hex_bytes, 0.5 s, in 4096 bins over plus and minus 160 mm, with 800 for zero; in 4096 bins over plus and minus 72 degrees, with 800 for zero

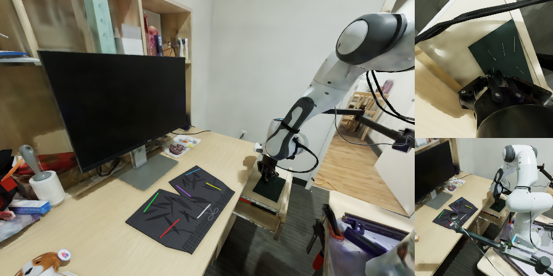R 338 581 682, 0 100 -1, 43 -1 -90, 20. Camera 526, 3 45 89, 100 -6 0

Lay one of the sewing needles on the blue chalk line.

7FC7F87F8800800800C94
